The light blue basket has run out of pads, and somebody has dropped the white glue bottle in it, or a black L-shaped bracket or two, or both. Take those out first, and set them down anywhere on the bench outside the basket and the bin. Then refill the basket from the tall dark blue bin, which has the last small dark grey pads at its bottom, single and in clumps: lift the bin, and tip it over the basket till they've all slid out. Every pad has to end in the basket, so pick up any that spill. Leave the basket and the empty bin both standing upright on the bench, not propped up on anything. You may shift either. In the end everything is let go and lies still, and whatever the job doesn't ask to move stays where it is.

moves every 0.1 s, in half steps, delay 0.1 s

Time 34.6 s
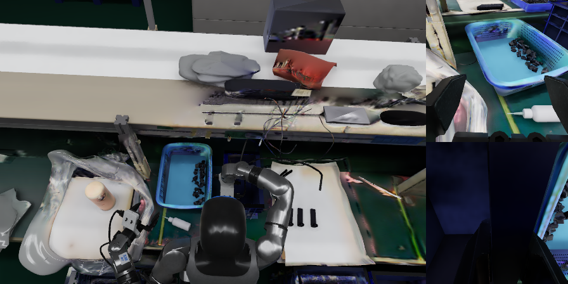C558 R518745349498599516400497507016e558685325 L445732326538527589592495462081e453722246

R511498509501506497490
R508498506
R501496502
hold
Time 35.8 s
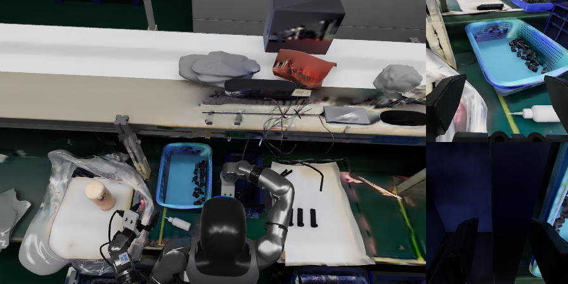C558 R520744351500598518400499510045e559685325 L445732326538527589592495462081e453722246

hold
R501484496
R500464494
R502422487503498503500
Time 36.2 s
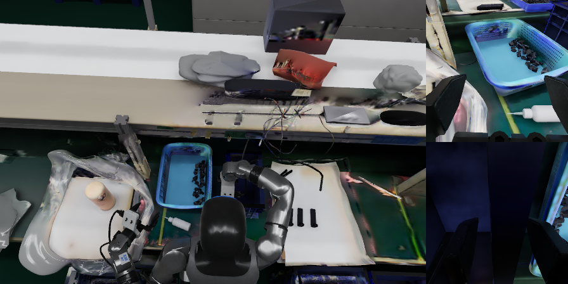C558 R520742351501599517401499510045e560683323 L445732326538527589592495462081e453722246

R502392480507496508500
R518404467514496510536
R529432453518496509536
R539456447521498499523
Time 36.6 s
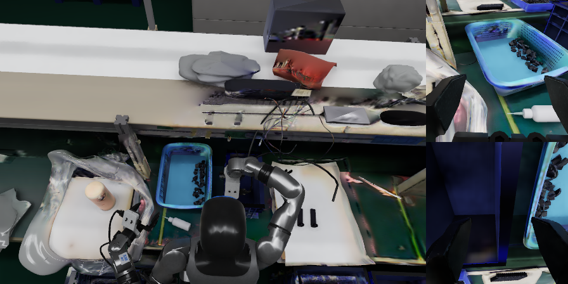C558 R524726347496597525401494510076e566675318 L445732326538527589592495462081e453722246

R537462446521498493506
R530472456518498490500
R526480464514500491500
R514490479506500494500
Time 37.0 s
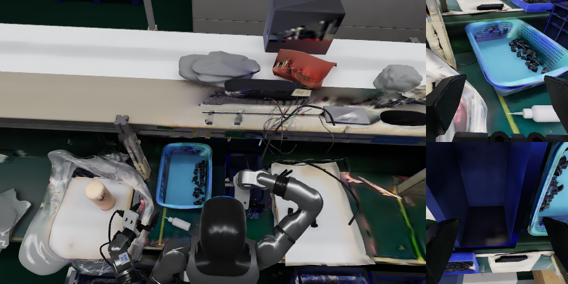C558 R529720339499593536400496508081e574671310 L445732326538527589592495462081e453722246

R508496491
hold
hold
hold
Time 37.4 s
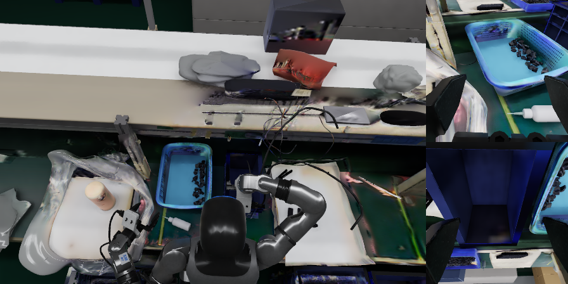C558 R530719338500593537400497509081e575671309 L445732326538527589592495462081e453722246

hold
hold
hold
hold
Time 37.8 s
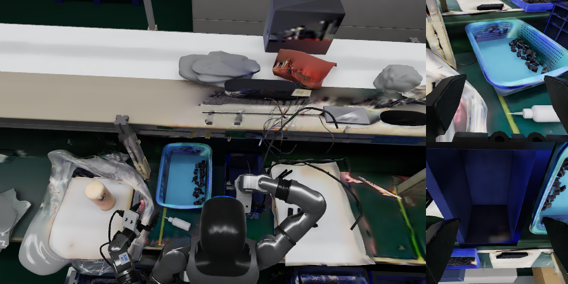C558 R530719338501593537400497508081e575671309 L445732326538527589592495462081e453722246

hold
hold
hold
hold
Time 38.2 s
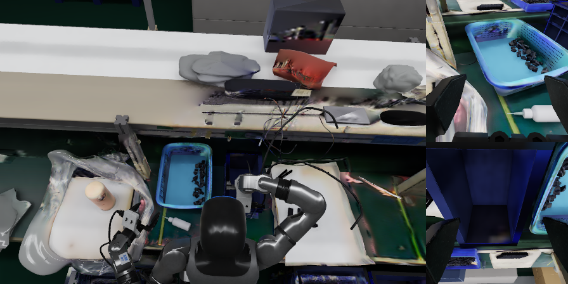C558 R530719338501593537400497509081e575671309 L445732326538527589592495462081e453722246

hold
hold
hold
hold
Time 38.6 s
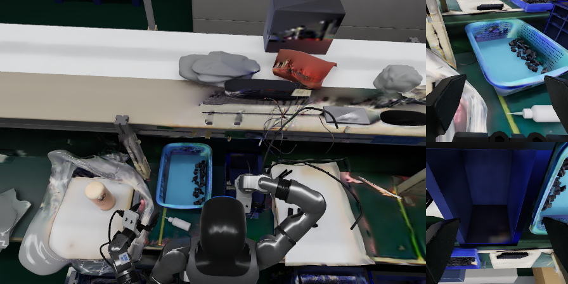C558 R530719338501593537400497509081e575671309 L445732326538527589592495462081e453722246

done
